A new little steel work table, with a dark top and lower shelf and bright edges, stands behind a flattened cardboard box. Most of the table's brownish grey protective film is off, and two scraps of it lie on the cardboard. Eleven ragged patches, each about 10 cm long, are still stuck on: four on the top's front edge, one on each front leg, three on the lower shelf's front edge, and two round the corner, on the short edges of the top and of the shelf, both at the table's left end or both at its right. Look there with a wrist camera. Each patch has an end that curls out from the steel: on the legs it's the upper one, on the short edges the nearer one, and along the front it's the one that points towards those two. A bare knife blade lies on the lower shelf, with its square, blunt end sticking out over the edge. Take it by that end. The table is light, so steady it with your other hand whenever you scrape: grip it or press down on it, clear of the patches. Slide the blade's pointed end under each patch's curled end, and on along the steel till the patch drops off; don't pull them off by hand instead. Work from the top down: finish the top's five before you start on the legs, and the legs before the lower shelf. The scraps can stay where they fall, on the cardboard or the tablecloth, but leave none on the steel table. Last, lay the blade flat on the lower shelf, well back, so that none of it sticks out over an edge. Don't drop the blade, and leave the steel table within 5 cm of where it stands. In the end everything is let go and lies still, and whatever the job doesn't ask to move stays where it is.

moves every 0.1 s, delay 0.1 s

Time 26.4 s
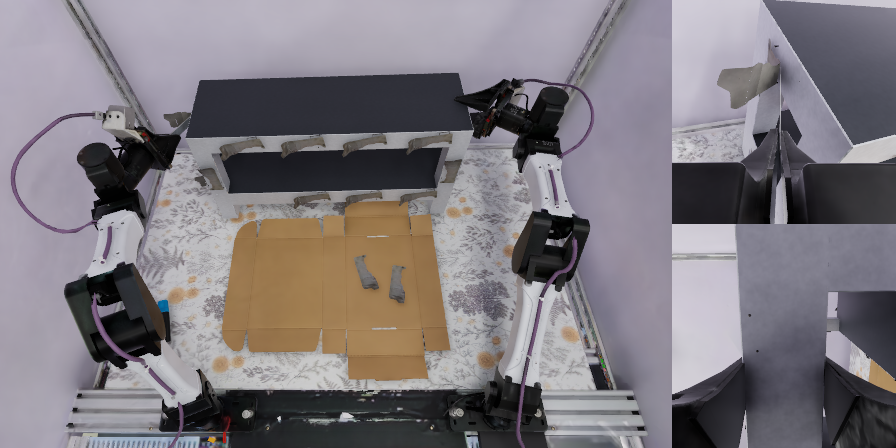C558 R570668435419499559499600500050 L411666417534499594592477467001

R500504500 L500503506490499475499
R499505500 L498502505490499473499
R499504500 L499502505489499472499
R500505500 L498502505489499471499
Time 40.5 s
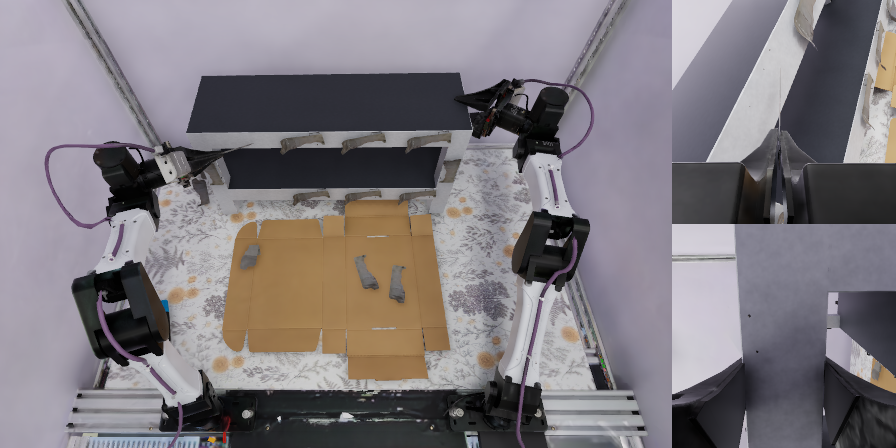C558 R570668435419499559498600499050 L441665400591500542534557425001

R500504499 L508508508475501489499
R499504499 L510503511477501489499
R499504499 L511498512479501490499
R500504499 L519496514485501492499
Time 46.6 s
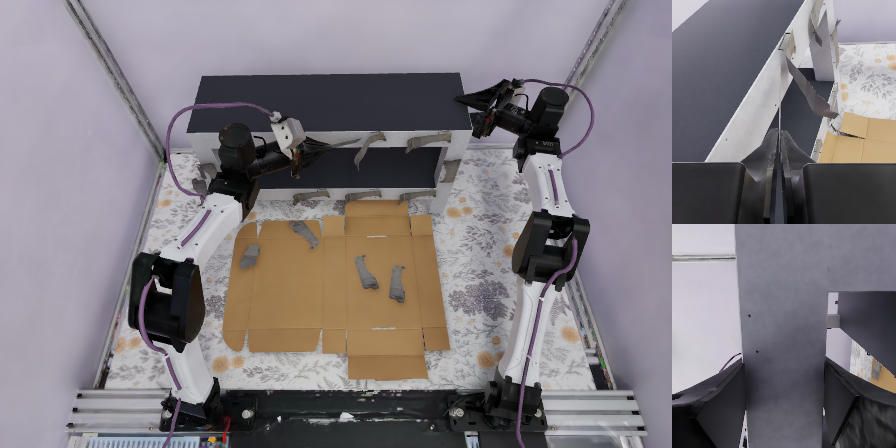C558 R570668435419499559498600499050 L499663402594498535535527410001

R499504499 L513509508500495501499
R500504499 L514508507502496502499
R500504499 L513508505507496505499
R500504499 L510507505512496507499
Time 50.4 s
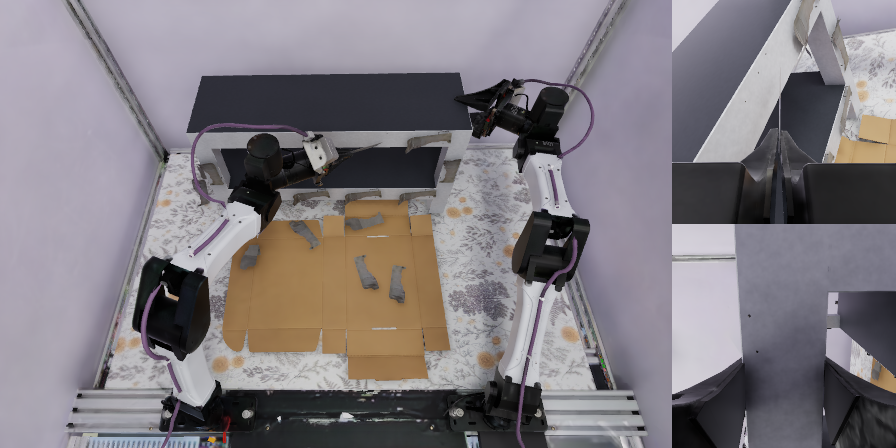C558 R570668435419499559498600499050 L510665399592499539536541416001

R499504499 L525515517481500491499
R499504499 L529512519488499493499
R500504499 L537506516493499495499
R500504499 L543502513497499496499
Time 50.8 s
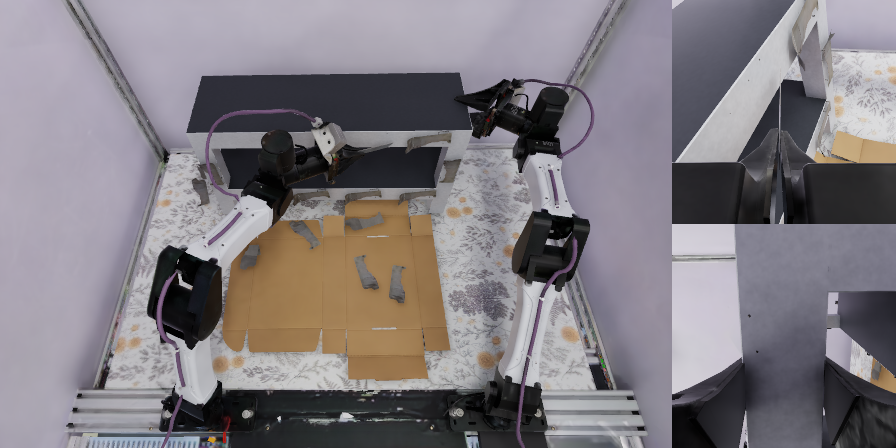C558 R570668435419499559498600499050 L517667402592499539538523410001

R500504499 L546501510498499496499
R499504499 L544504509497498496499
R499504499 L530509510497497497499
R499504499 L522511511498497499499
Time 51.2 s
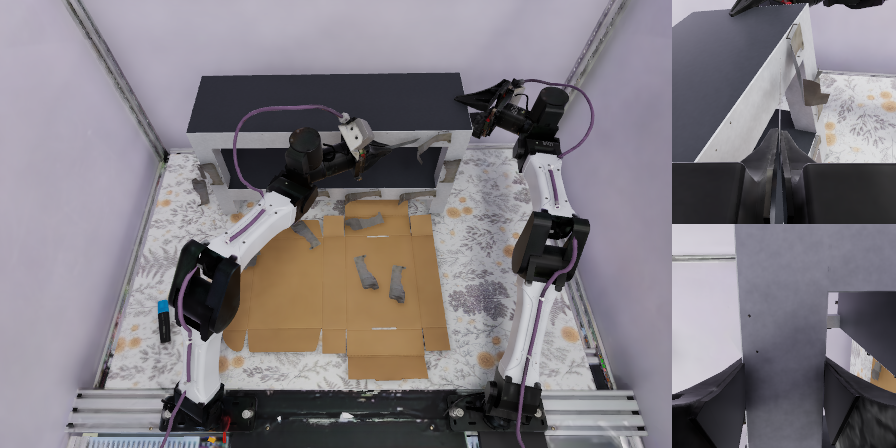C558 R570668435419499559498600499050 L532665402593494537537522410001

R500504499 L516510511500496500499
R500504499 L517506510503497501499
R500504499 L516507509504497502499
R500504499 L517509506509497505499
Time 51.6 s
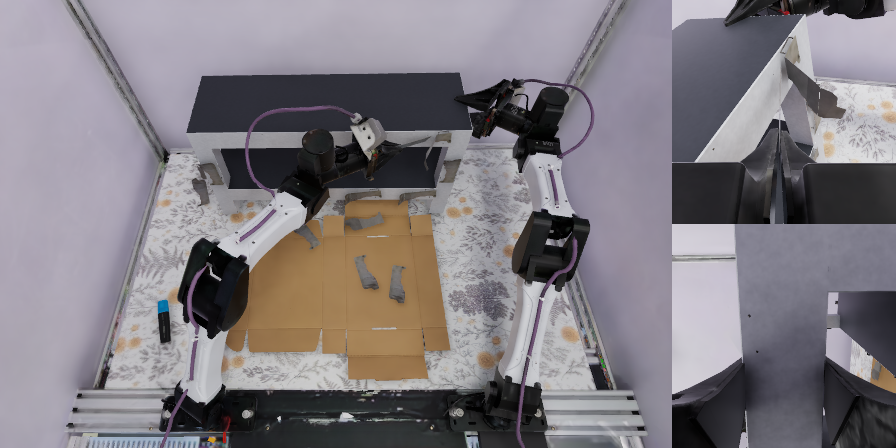C558 R570668435419499559498600499050 L536664402592493538539522410001

R500504499 L514512505513497507499
R499504499 L510513505518496511499
R499504499 L509514504521496513499
R499504499 L510514502524496514499
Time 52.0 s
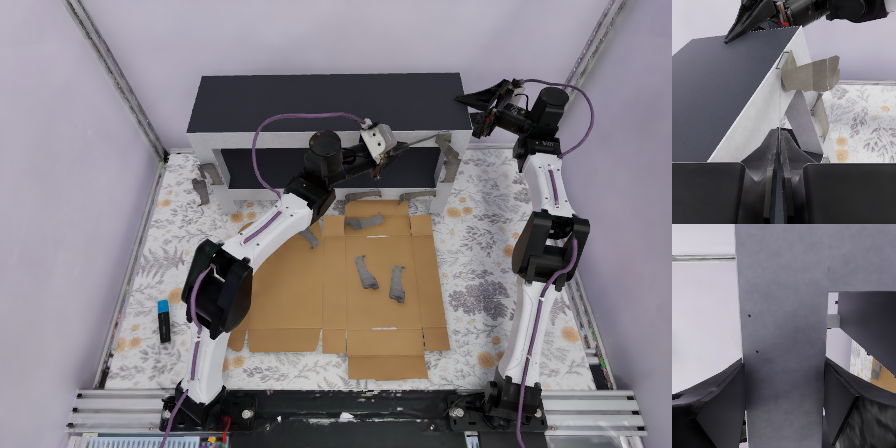C558 R570668435419499559498600499050 L539662401592491539539534415001

R500504499 L509514499524497515499
R500504499 L508515497524497516499
R500504499 L508516495524497517499
R499504499 L508517495514498512499
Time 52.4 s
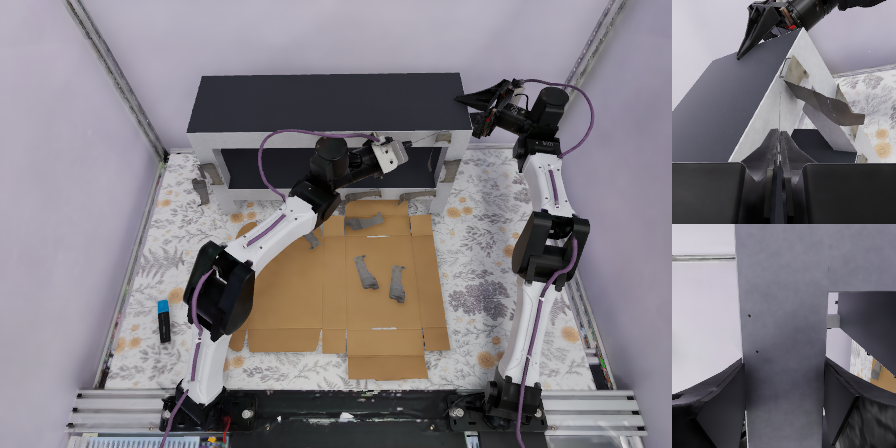C558 R570668435419499559498600499050 L541662401591491540537557427001

R499504499 L508518495503500507499
R499504499 L507519496490501500499
R500504499 L508521497482502496499
R500504499 L508521497482502497499
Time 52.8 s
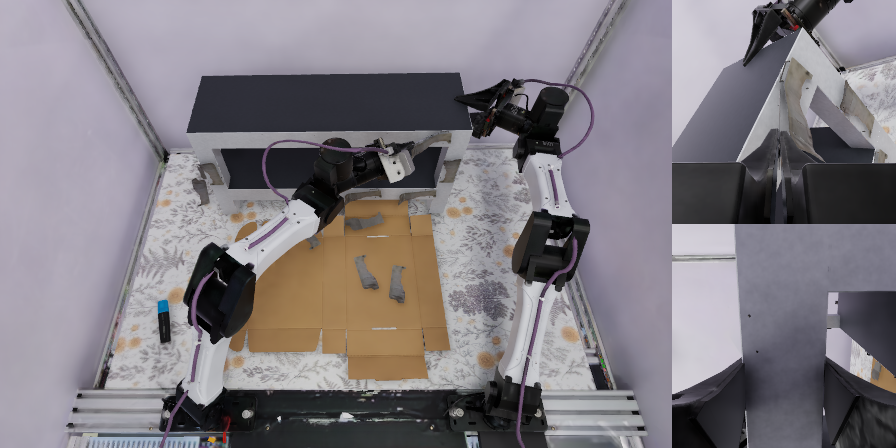C558 R570668435419499559498600499050 L542661400591491541537564433001

R500504499 L507521497485503498499
R500504499 L507521497489503501499
R499504499 L508521497491503502499
R499504499 L507521497493503502499
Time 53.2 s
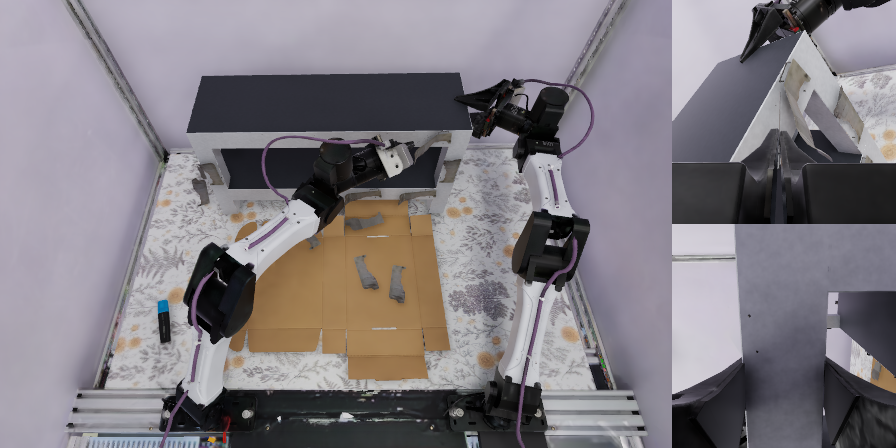C558 R570668435419499559498600499050 L542661400590490542540557428001

R499504499 L507521497493503503499
R500504499 L507520497494503503499
R500504499 L507520497494503503499
R500504499 L507520497495503503499
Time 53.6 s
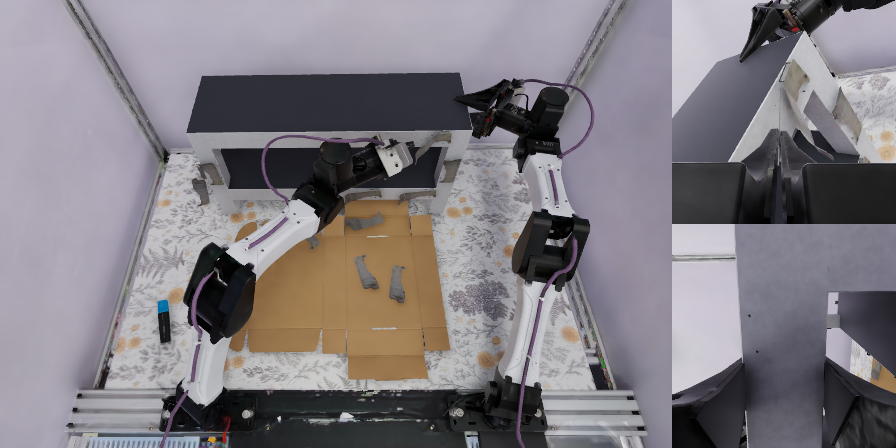C558 R570668435419499559498600499050 L542661400590490543541556427001

R499504499 L507519497495503503499
R499504499 L506519497495503503499
R499504499 L506519498496503503499
R500504499 L506518498496503503499
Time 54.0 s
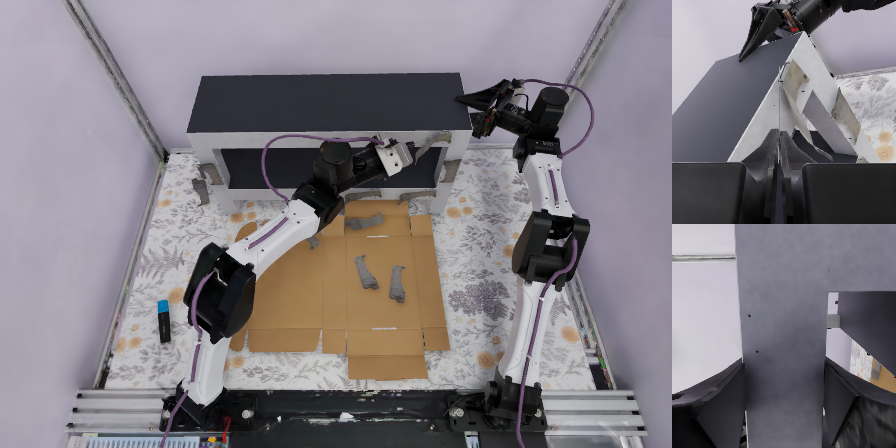C558 R570668435419499559498600499050 L542661400590490542541555427001

R500504499 L506517498496502503499
R500504499 L505516497497502503499
R499504499 L505515497497502503499
R499504499 L504515497497502503499
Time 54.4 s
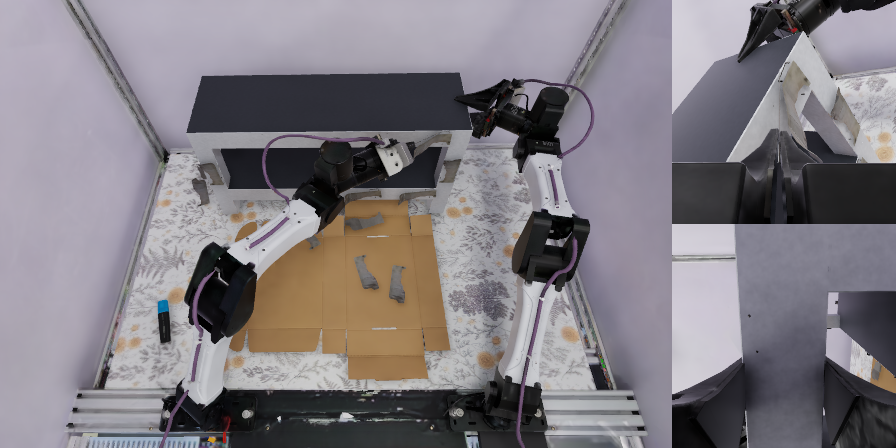C558 R570668435419499559498600499050 L542661400590490542540555427001

R499504499 L504514497497502503499
R500504499 L504514498497502503499
R500504499 L504514497497502503499
R500504499 L504513497497502503499
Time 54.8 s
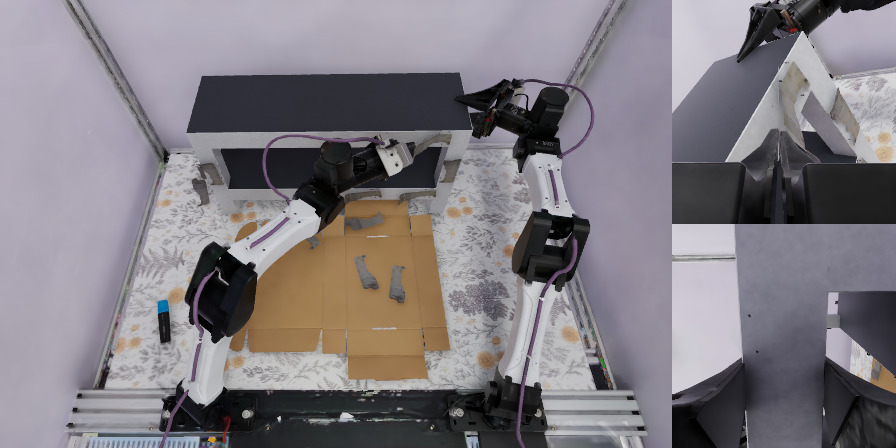C558 R570668435419499559498600499050 L542662400590490542540555427001

R499504499 L503513497497501503499
R499504499 L503513497497501503499
R499504499 L503512497497501503499
R500504499 L503512498497501503499
R500504499 L503512498497501503499
R500504499 L502512498497501503499
R499504499 L502512498497501503499
R499504499 L502512498497501503499
R499504499 L502512498497501503499
R500504499 L502512498497501503499
R500504499 L502512498497501503499
R500504499 L502511498497501503499
R499504499 L502511498497501503499
R500504499 L496508491496501502499
R499504499 L491504485495501502499
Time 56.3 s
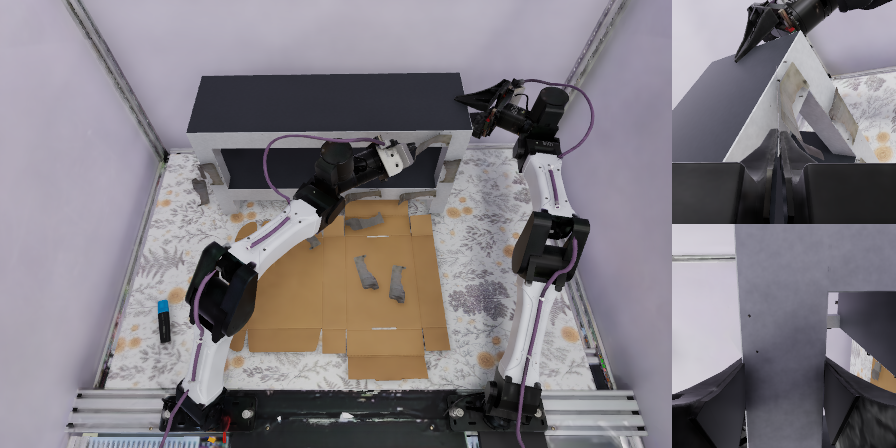C558 R570668435419499559498600499050 L543662400590490541540555426002

R500504499 L479507484491501501499
R499504499 L465497488490499498499
R500504499 L446449510501492488499
R499504499 L447414523513488483499
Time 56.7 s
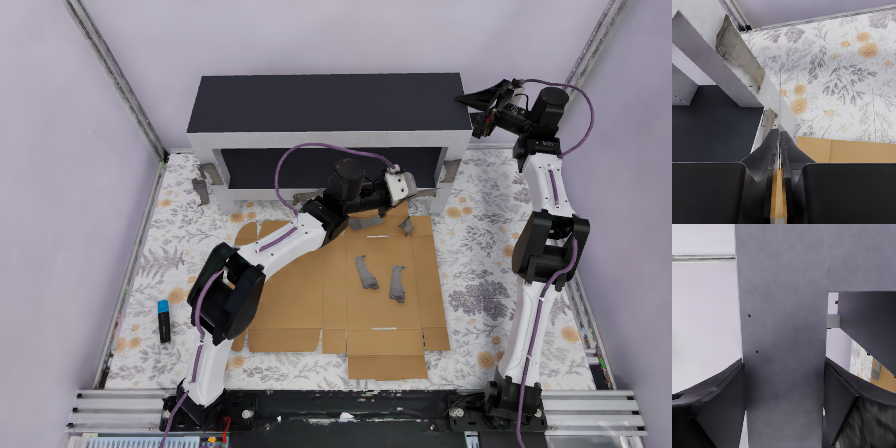C558 R570668435419499559498600499050 L545690388594517529522534408001

R500504499 L455396528521487481499
R499504499 L467395526525487482499
R500504499 L475404522525489483499
R500504499 L476408523525488484499
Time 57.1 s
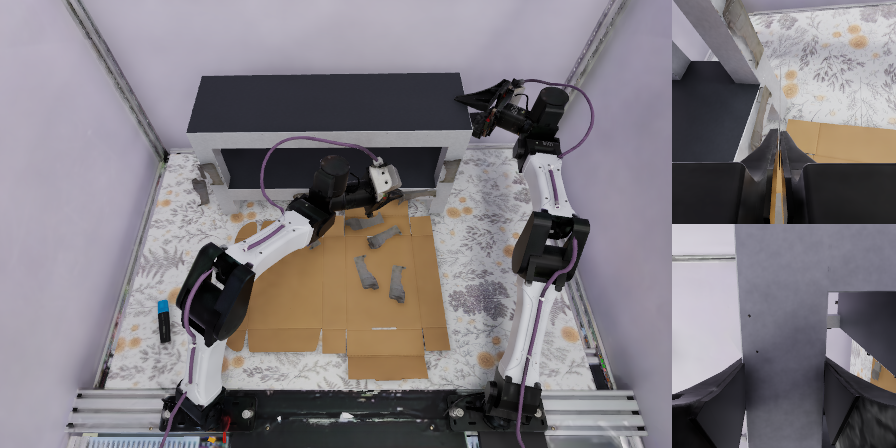C558 R570668435419499559498600499050 L538689389594517529524526406001

R500504499 L475409524526488484499
R499504499 L476410523526488485499
R499504499 L480417520525489486499
R499504499 L476435516517492487499
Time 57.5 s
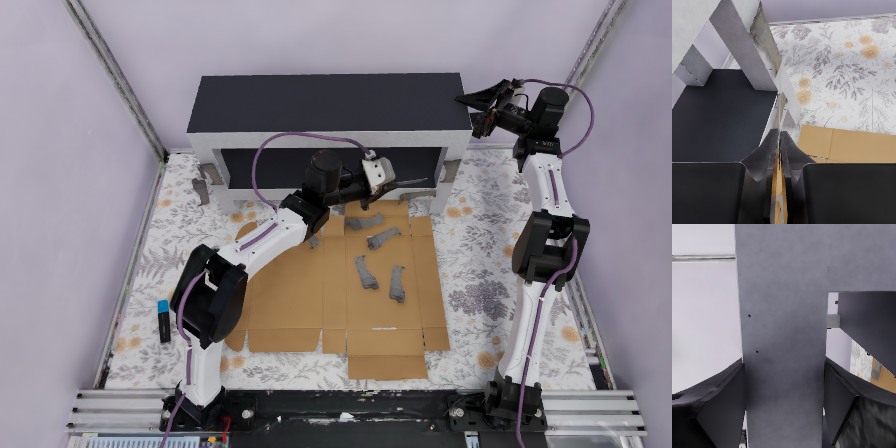C558 R570668435419499559498600499050 L534681392594511533529530409001

R500504499 L472456512509495489499
R500504499 L468478511501498491499
R500504499 L474493509498499493499
R499504499 L480499505496501494499
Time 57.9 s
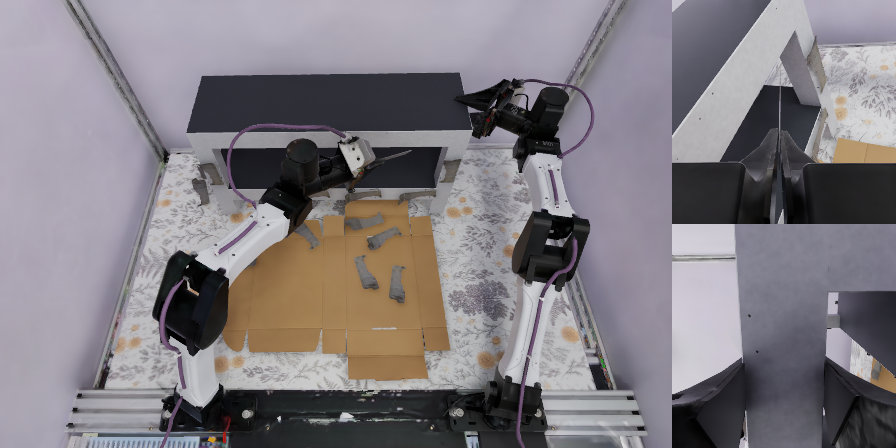C558 R570668435419499559498600499050 L524668397591502541539534414001

R499504499 L488498500497503495499
R499504499 L490495498497504495499
R500504499 L489493500499503495499
R500504499 L491492501499503495499
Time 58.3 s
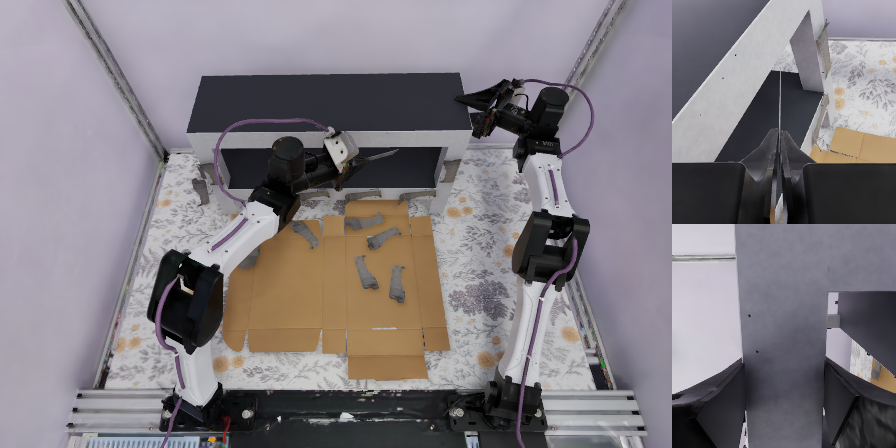C558 R570668435419499559498600499050 L519670399591503542540527412001

R500504499 L494494501500503496499
R499504499 L496495501500503496499
R499504499 L497495502500503496499
R500504499 L497496503500503496499
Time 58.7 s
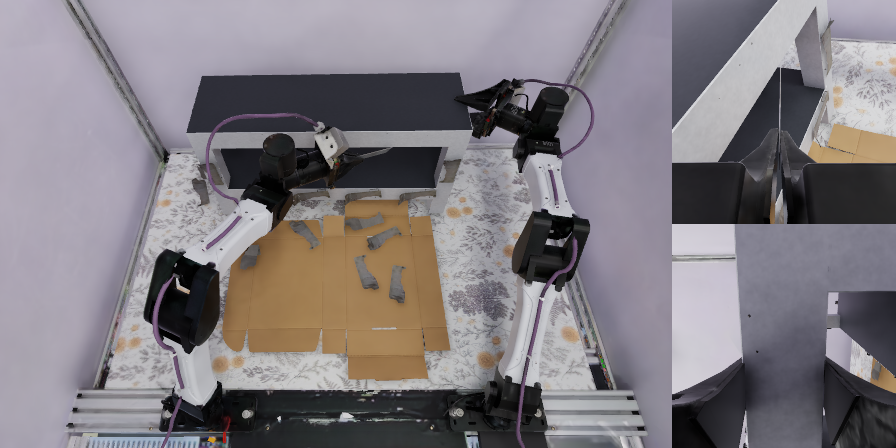C558 R570668435419499559498600499050 L515670400591503542540522411001

R500504499 L497496504501502496499
R500504499 L500495503502502497499
R499504499 L502495502503502497499
R499504499 L504495501503502498499
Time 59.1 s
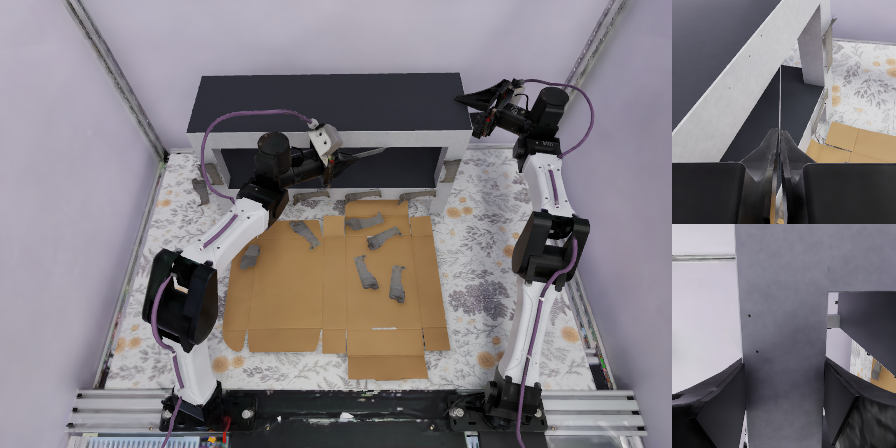C558 R570668435419499559498600499050 L513670401591503541540519411001

R499504499 L505495502503502498499
R500504499 L504495502504502498499
R500504499 L504495502504502498499
R500504499 L504495502504502498499
R499504499 L504496503503501498499
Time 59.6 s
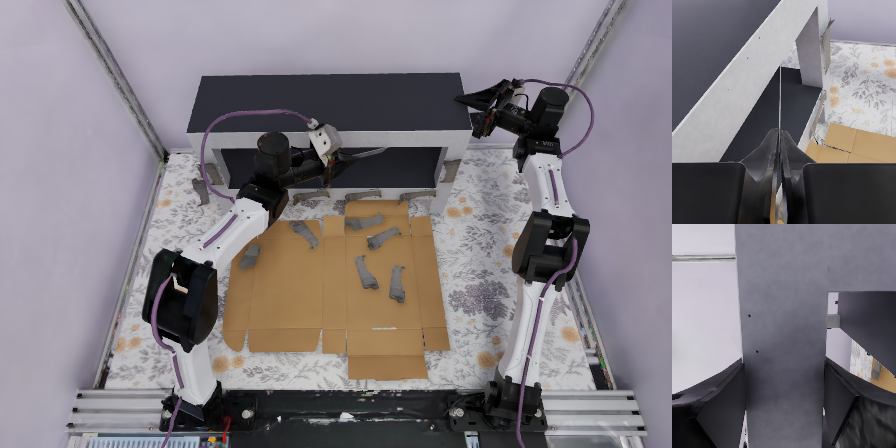C558 R570668435419499559498600499050 L513669401591502540539520410001

R499504499 L503499503
R499504499 L502502503
R500504499 L502504503
R500504499 L501504502
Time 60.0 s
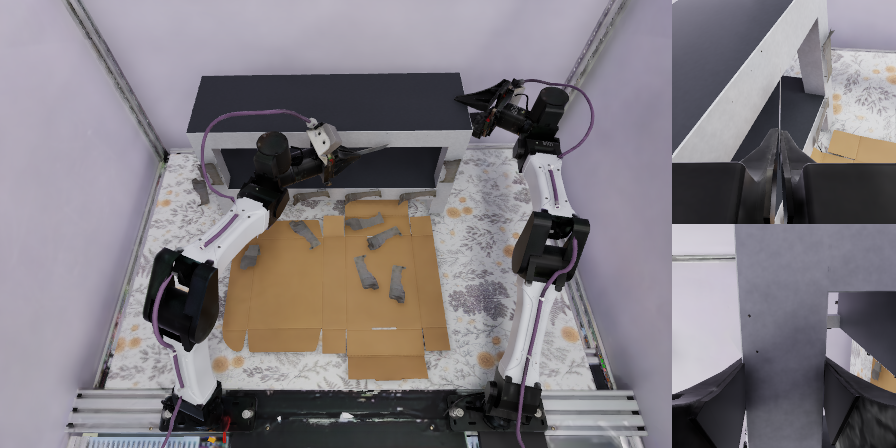C558 R570668435419499559498600499050 L514668401592499540539522411001

R500504499 L501503501
R499504499
R499504499
R499504499
R500504499 L508500488504498505499
R500504499 L517499476508497510499
R500504499 L529499474512495514499
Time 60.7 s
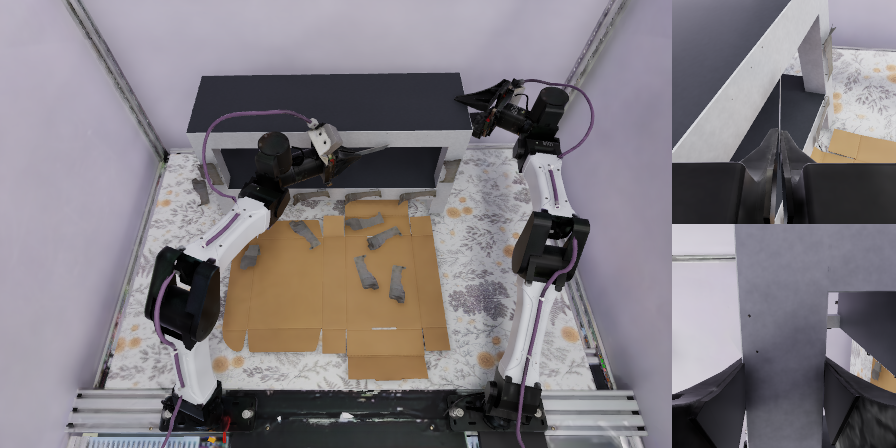C558 R570668435419499559498600499050 L514669402591500540539522411001

R500504499 L538496474515494517499
R499504499 L541495483516493519499
R499504499 L538497495517490519499
R499504499 L536497503518489519499
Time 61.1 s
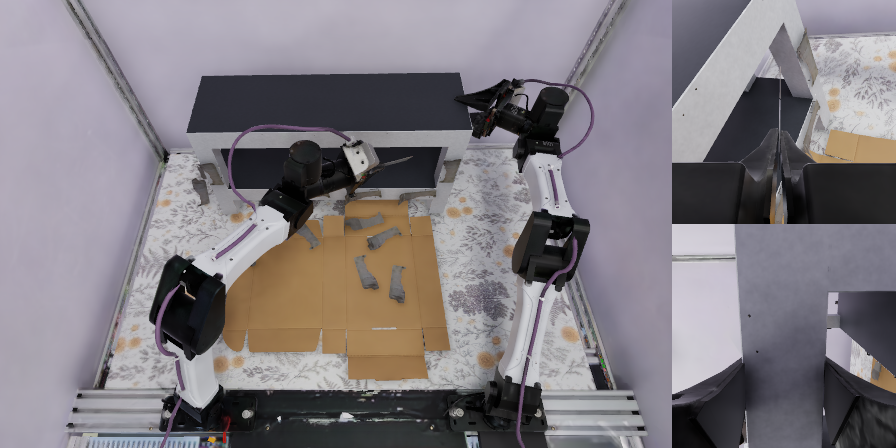C558 R570668435419499559498600499050 L528668393591507542537537415001

R500504499 L537509507516489520499
R500504499 L538520508513489522499
R500504499 L536521507512489522499
R500504499 L523516505510491518499
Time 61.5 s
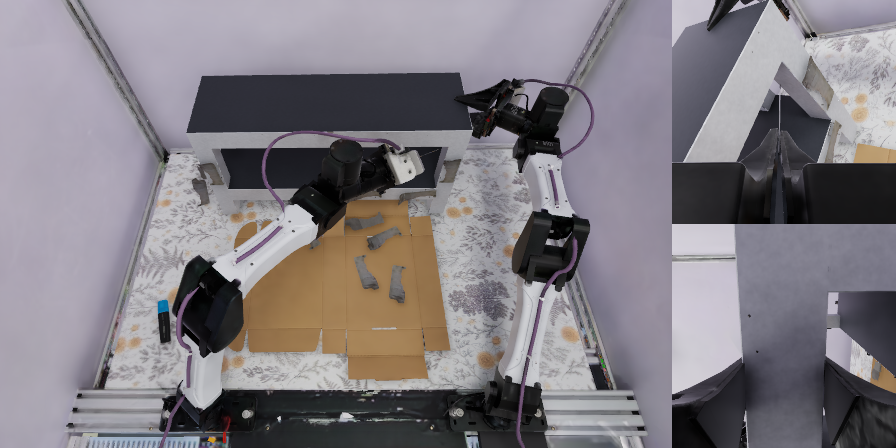C558 R570668435419499559498600499050 L543666393587511549536555425001

R499504499 L518511504510492516499
R499504499 L514509505509493514499
R499504499 L515506505509493513499
R500504499 L514508505507494512499
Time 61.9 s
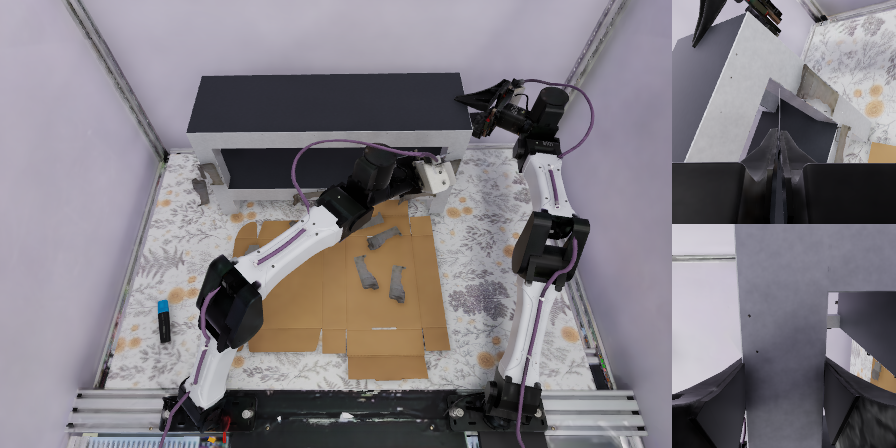C558 R570668435419499559498600499050 L551667394582516555532566432001

R500504499 L509509501505496510499
R500504499 L508508500504497509499
R500504499 L505506501504497508499
R500504499 L507503503505497507499
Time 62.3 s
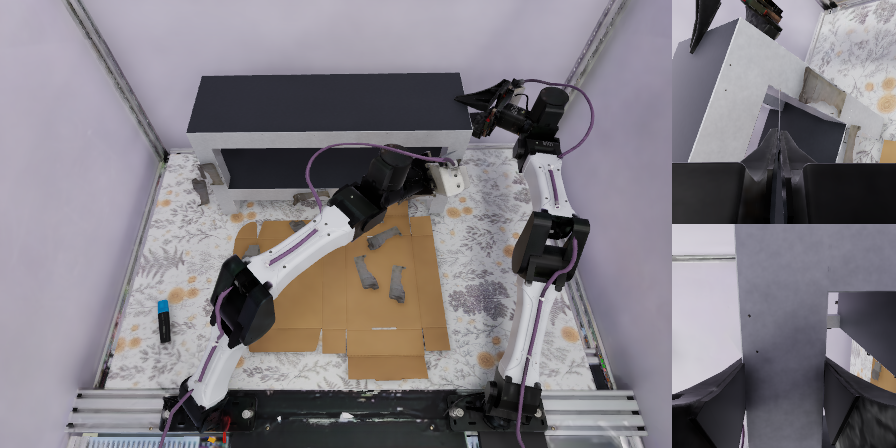C558 R570668435419499559498600499050 L554669395579519559530570436001

R499504499 L509504502505498507499
R499504499 L510506501504499508499
R499504499 L509506501504499508499
R500504499 L506506500503499507499
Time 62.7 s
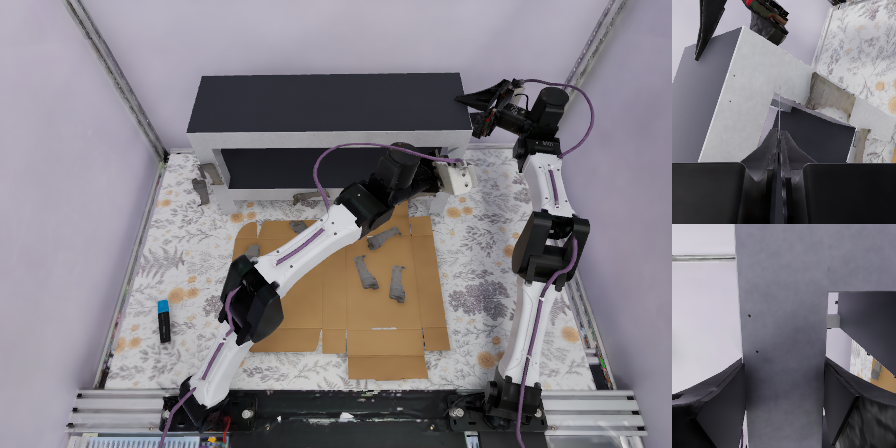C558 R570668435419499559498600499050 L557668397577520561529574439001

R500504499 L503506499503499506499
R500504499 L502505498502499505499
R499504499 L502504497502500504499
R499504499 L502503497502500503499
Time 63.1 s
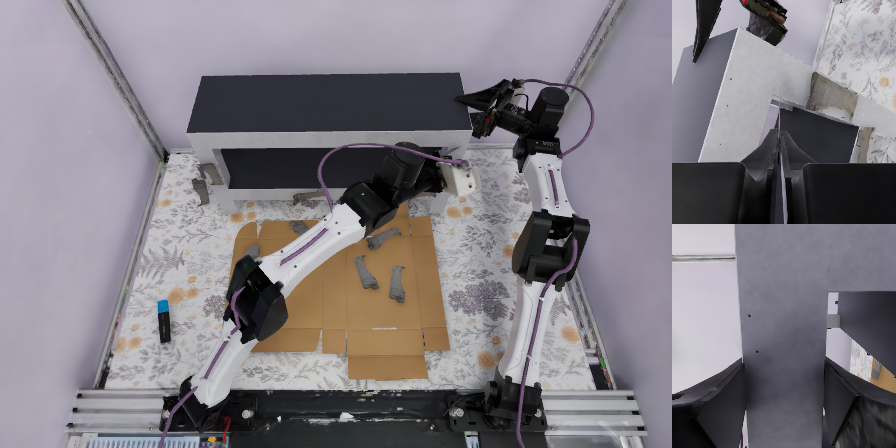C558 R570668435419499559498600499050 L558669398576521562528575440001

R499504499 L502503496502500503499
R500504499 L502503497
R500504499 L501503498
R500504499 L500504499
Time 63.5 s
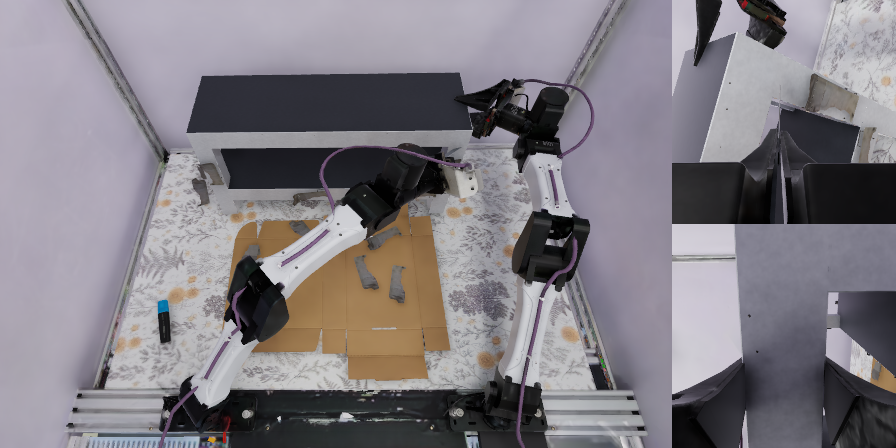C558 R570668435419499559498600499050 L558669397576521562526577442001

R499504499 L499503501
R499504499 L499503501
R499504499 L499503501
R500504499 L499503501
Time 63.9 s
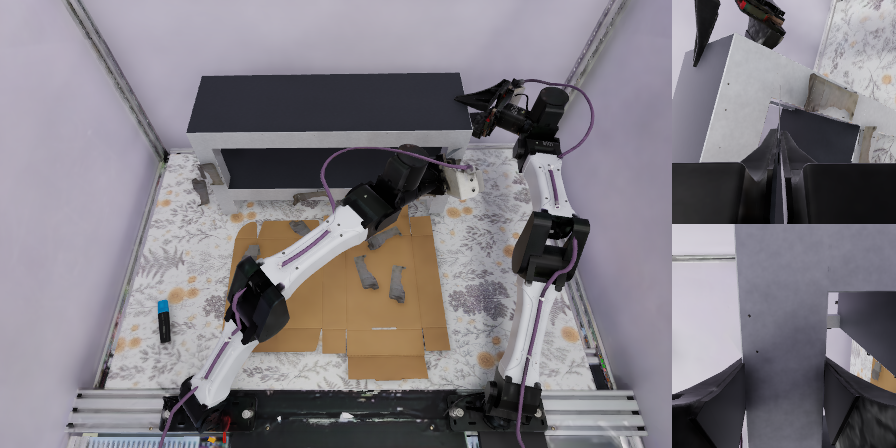C558 R570668435419499559498600499050 L558669397575522562526577442001

R500504499 L499503500
R500504499 L499503501
R499504499 L499503500
R499504499
R499504499
R500504499 L500498500
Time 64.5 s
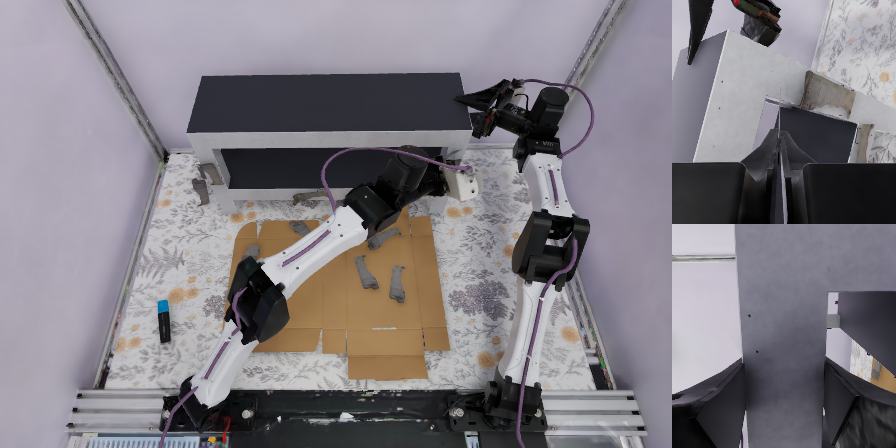C558 R570668435419499559498600499050 L558671397575523562525577441001

R500504499 L500496500
R500504499 L500496500
R499504499 L503506503498502502499
R499504499 L505516507496503505499
R499504499 L504528510490505502499
R500504499 L501539511484507498499
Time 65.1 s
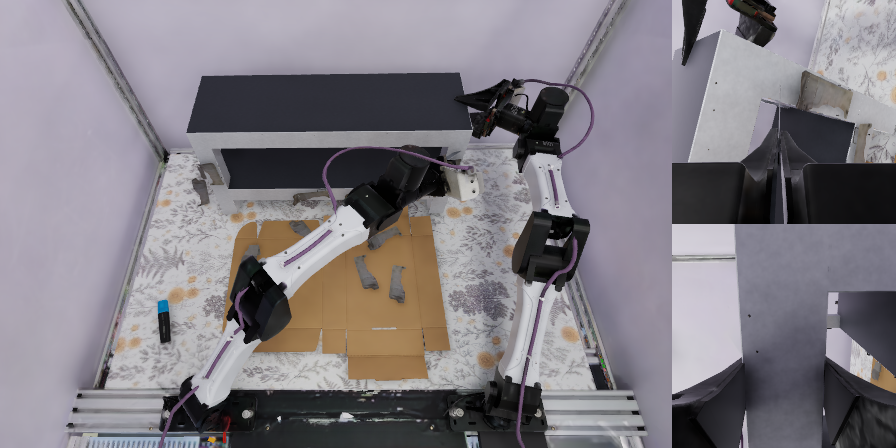C558 R570668435419499559498600499050 L560672397575524561524577440001

R500504499 L495548511481507497499
R500504499 L492546512482505496499
R499504499 L494539508486504497499
R499504499 L499534505489503499499
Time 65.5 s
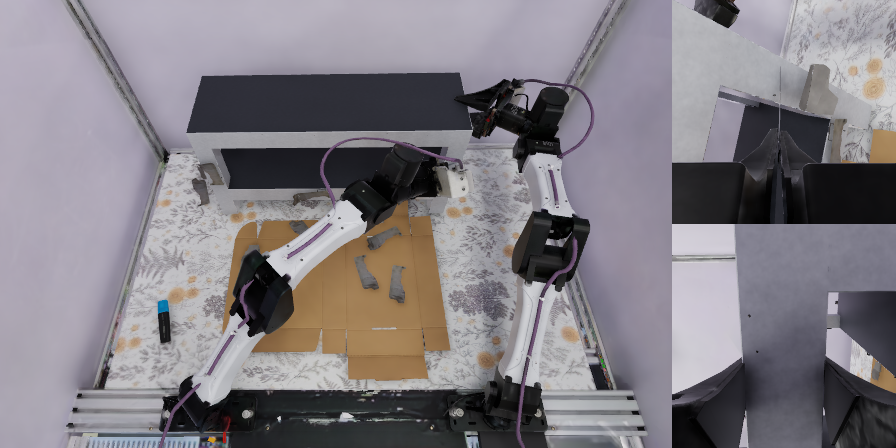C558 R570668435419499559498600499050 L558683399579532553520568429001

R499504499 L501526504492502501499
R500504499 L502521504494502502499
R500504499 L501518504494501504499
R500504499 L499512504490498498499
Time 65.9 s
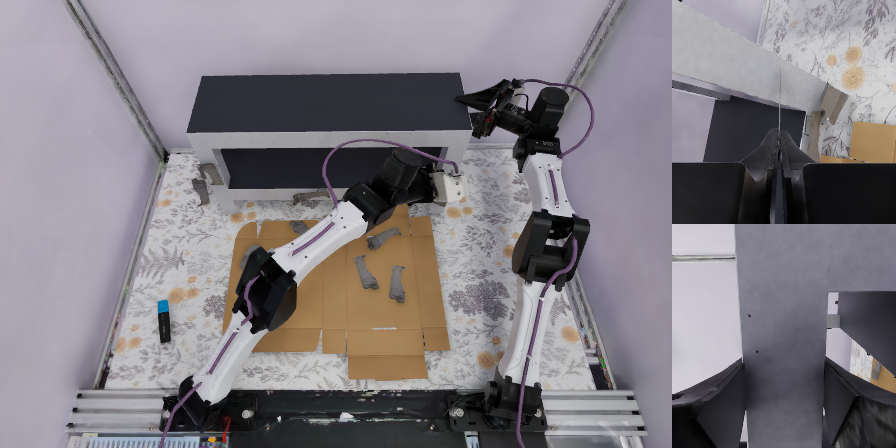C558 R570668435419499559498600499050 L559692400579538549517563424001

R499504499 L497507503485495492499
R499504499 L496504502480492487499
R499504499 L496504503478490485499
R500504499 L496504503476489483499
